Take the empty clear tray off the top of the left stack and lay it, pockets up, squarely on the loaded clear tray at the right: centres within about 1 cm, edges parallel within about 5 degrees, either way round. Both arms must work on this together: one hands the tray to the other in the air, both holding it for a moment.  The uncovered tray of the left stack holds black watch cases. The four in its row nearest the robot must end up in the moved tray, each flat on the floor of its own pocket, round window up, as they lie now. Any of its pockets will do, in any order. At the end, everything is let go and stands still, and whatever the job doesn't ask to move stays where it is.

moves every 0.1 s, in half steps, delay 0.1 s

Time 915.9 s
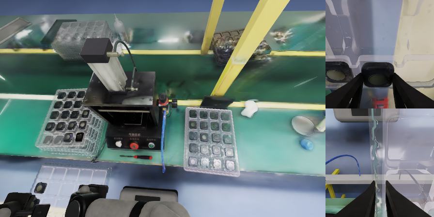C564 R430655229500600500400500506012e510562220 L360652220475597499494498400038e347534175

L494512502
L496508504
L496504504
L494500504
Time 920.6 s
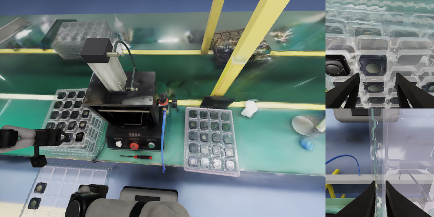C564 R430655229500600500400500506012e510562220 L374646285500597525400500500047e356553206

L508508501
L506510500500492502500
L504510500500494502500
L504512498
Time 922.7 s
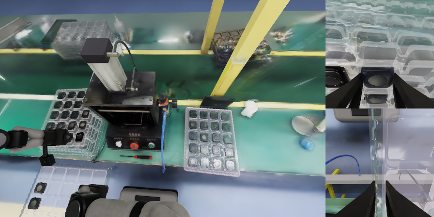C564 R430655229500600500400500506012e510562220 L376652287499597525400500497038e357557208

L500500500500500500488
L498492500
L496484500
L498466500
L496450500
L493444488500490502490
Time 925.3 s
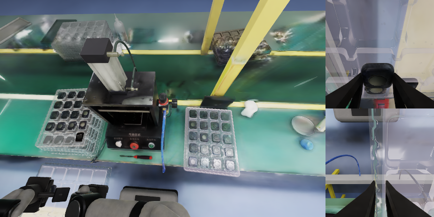C564 R430655229500600500400500506012e510562220 L374650233474597500495499400038e348542186

L504498504
L504498502
hold
hold
hold
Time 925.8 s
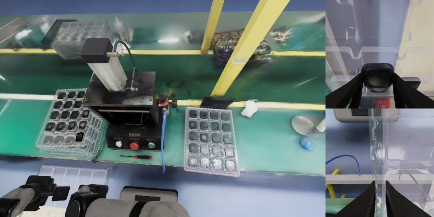C564 R430655229500600500400500506012e510562220 L375650233474597500495499400038e348542186

hold
L502506500
L502510500
L502512500
L498514498
L498512496
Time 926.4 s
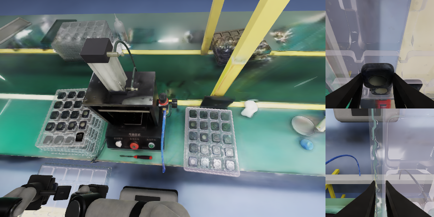C564 R430655229500600500400500506012e510562220 L376650234475597501495500400038e348542187

L498510498
L496512498
L496514498
L498516496
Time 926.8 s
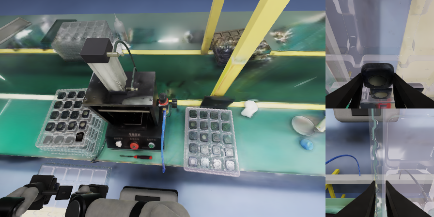C564 R430655229500600500400500506012e510562220 L376653234475597501494500400038e348544188

L498510498
L496506498
L494502498
L494502498
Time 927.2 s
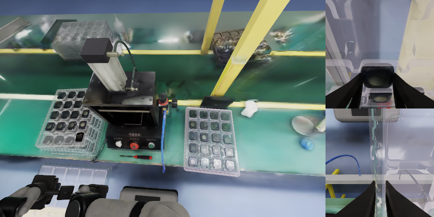C564 R430655229500600500400500506012e510562220 L376654234475597501494500400038e348545188

L494504498
L494504498
L496502498
hold
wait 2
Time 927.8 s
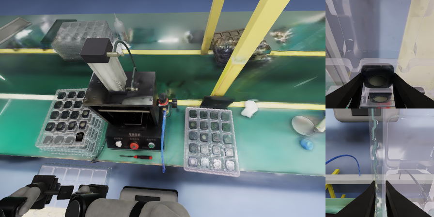C564 R430655229500600500400500506012e510562220 L375654233475597501495499400038e348545188

hold
L500500500500500500514
L500500500500500500513
L500500500500500500511
hold
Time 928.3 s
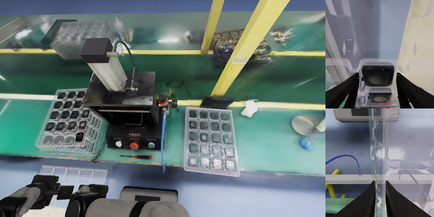C564 R430655229500600500400500506012e510562220 L375654233475597501495499400048e348545188

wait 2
L500490500
L500482500
L500466498
L496452498
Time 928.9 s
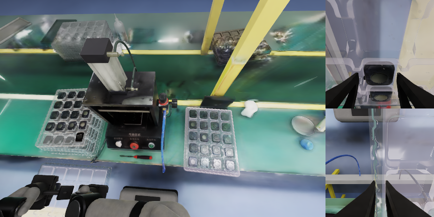C564 R430655229500600500400500506012e510562220 L376652234475597502495500400049e348543188

L498438506498508502500
L501434512498516502500
L507450544500536500500
L510472563500552500500
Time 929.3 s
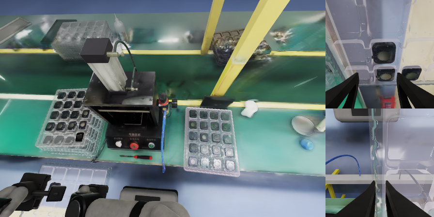C564 R430655229500600500400500506012e510562220 L378640238476597505482501402049e348537184

L509490576498562502500
L516496585498568504500
L520496593500572504500
L520498587498572502500e515508543
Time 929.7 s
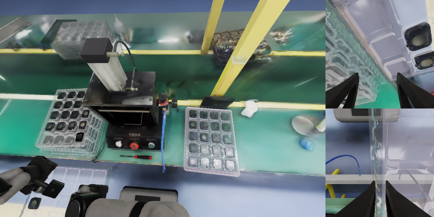C564 R430655229500600500400500506012e510562220 L380639254480597515439500420049e350536188

L520498589500572502500e519510549
L524494595502572500500
L530494594502574500500
L526498591502572500500
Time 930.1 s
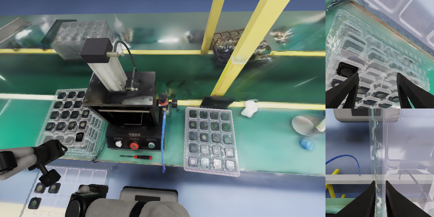C564 R430655229500600500400500506012e510562220 L384639273490597523408500460049e354540198

L523506575500562500500
L522512559498552502500
L518532531496534502500
L513544513498518500500
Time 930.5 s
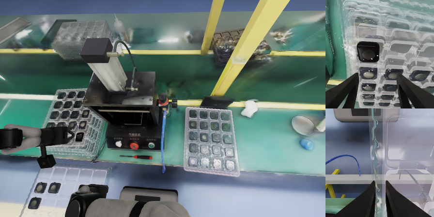C564 R430655229500600500400500506012e510562220 L387640287499596527400500495049e359546207

L506544498496508500500
L500534494
L500514500
hold
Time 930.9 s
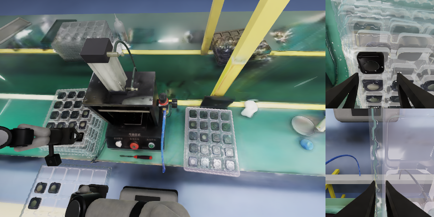C564 R430655229500600500400500506012e510562220 L388646286500597525400500498049e361550210

hold
hold
hold
hold
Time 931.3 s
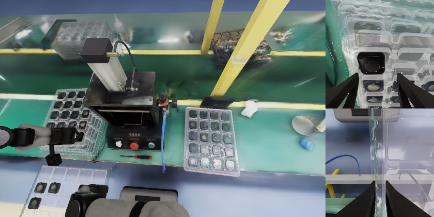C564 R430655229500600500400500506012e510562220 L388646287500597525400500498049e361550210

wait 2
L500508498500496500500
L502518500500492500500
L502520500500494500500
L500518498
L498514500
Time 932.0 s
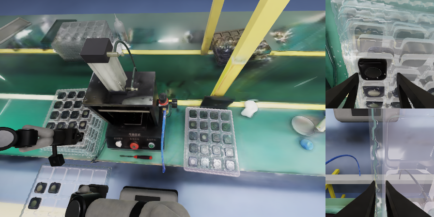C564 R430655229500600500400500506012e510562220 L389649286500597524400501496049e361552211

L496512502
L496510502
L496508502
L496508502
L496508502
L496508502
L496508502
L496508502
L496508502
L496508502502498502481
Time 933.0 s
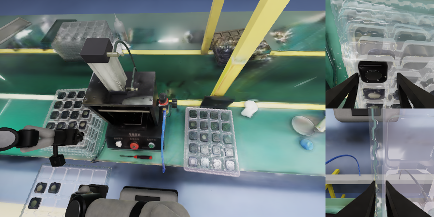C564 R430655229500600500400500506012e510562220 L389650286500597524400501496049e361552211

L496508502502498502481
L490508501502498504489
L490506497
L490506499
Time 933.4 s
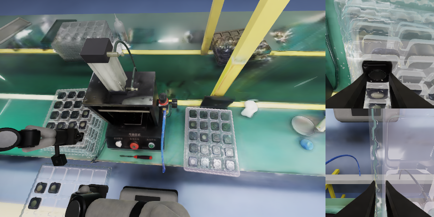C564 R430655229500600500400500506012e510562220 L390650287501597525400502497029e361552211

L492504501
L490498501
L490494501
L490494501
L492496501
L492496501
L492496501
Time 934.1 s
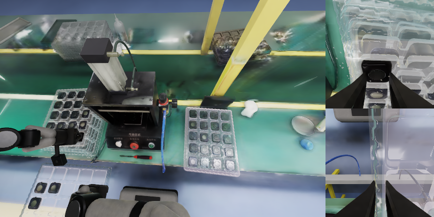C564 R430655229500600500400500506012e510562220 L390650287500597526400501496029e361552211

L492496501
L492496501
L494498500
L494498498
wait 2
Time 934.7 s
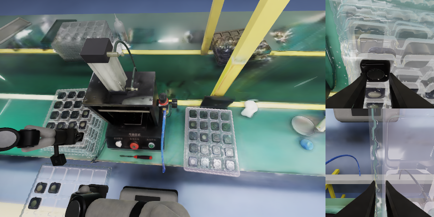C564 R430655229500600500400500506012e510562220 L388650287499597526400500495029e361552211

L506500502
L508500501
L508500499
L506500500
L506500502
L504500500
L504500500
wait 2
L502502500500500500516
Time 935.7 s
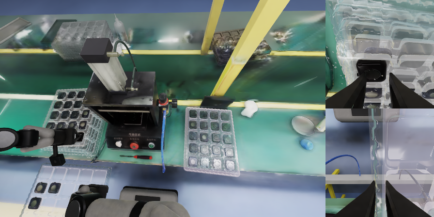C564 R430655229500600500400500506012e510562220 L388650287498597526400500495029e361552211

L502504500500500500516
L502506500500500500510
L500510500
L498508502
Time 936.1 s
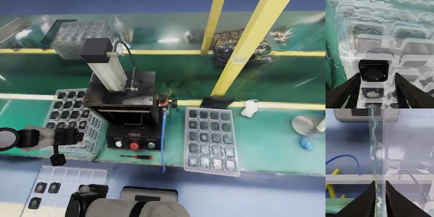C564 R430655229500600500400500506012e510562220 L389650287499597526400500496044e361552211

L496506500
L498504500
L498504500
L498504500
L496502500
L498502500
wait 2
L498502500500500500486
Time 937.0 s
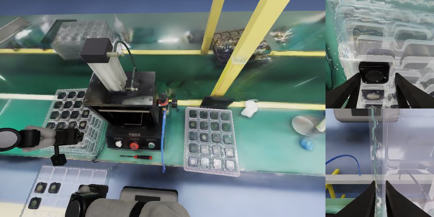C564 R430655229500600500400500506012e510562220 L388651287499597526400500496045e361553211

L498500500500500500486
L494496500498500502491
L492490499498498502495
L492490499500498502495
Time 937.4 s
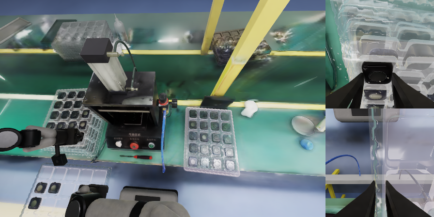C564 R430655229500600500400500506012e510562220 L389651287500597526400501496036e361553211

L494494498500500502495
L492494499498500502506
L494496500
L496496498
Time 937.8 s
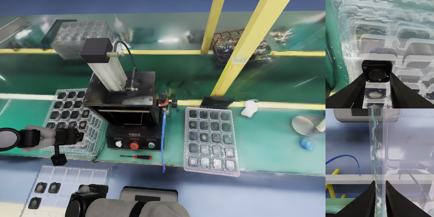C564 R430655229500600500400500506012e510562220 L389650287500597526400501496031e361552211

L494498496
L494498498
L496498500
hold
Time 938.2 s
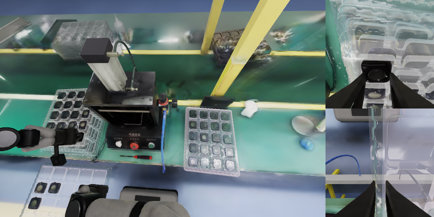C564 R430655229500600500400500506012e510562220 L389650287499597525400500496031e361552211

L498500500500498500517
L500502500500500500517
L502508500500500500511
L502514500
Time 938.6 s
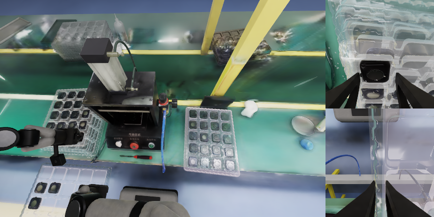C564 R430655229500600500400500506012e510562220 L388650287499597525400500495047e361552211

L502510502
L506510500
L504508500
L504506500
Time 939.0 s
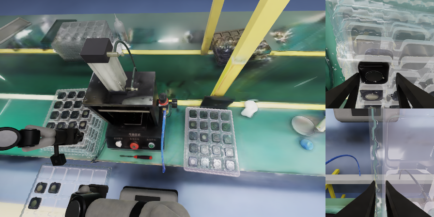C564 R430655229500600500400500506012e510562220 L388651287498597525400499495047e362553211

L504506500
L502506500
L502504498
L500504498
hold
L502504500502500498494
L502504500502500500494
L502504498
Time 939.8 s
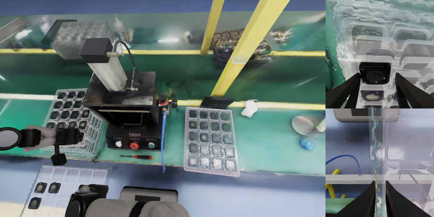C564 R430655229500600500400500506012e510562220 L388651287499597525400500495043e362553211

L504498500
L504498502
L502500502
L502502502
L502504500
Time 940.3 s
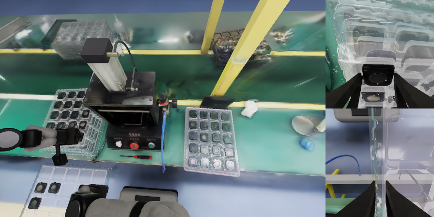C564 R430655229500600500400500506012e510562220 L389652287499597526400500495041e362553211

hold
hold
hold
hold
L500502500500500500484
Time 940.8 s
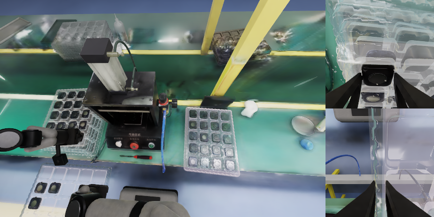C564 R430655229500600500400500506012e510562220 L388652287499597526400500495041e362554211

L500502500500500500484
L500500500500500500487
L500500500500500500488
L500502500500500500488
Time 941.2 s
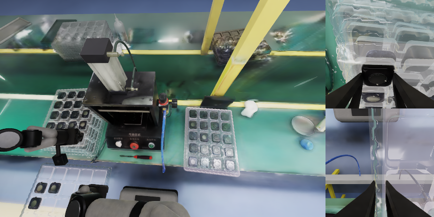C564 R430655229500600500400500506012e510562220 L388652287499597526400500495038e362553211

L502492500
L504482500
L504464500
L502448500
L495442488500492500490
L486444475500482500490
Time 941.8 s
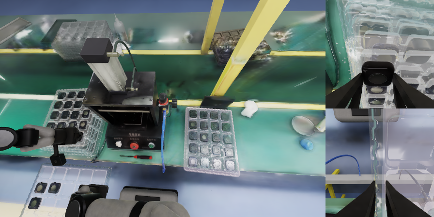C564 R430655229500600500400500506012e510562220 L390646286499597526400501495038e360550209

L476468439498460500490
L466482416500444502490
L463494390498434502490
L460494384498428502490
